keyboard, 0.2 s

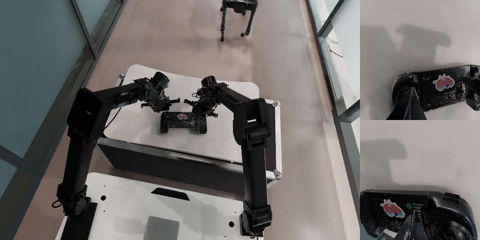R 83 865 528, -41 91 9, 88 43 -20, 0. L -42 831 542, 29 92 26, 96 -29 -4, 0. Camera 904, 2 86 50, 100 -3 0

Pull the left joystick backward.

L> a1 f3 s6
